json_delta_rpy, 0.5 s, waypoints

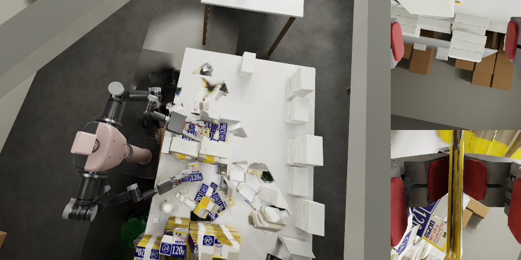R 581 -95 125, 78 54 -31, 3 47 88, 12. L 628 236 337, 90 -10 -42, 3 99 -16, 104. Camera 621 -17 1522, -3 22 -97, 98 17 1

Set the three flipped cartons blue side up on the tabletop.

{"right": {"position": {"x": -21.5, "y": -5.3, "z": -33.8}, "rotation": {"roll": 15.2, "pitch": 14.1, "yaw": -6.5}}, "left": {"position": {"x": -30.3, "y": 32.8, "z": -60.8}, "rotation": {"roll": -40.3, "pitch": 22.5, "yaw": 20.3}}}
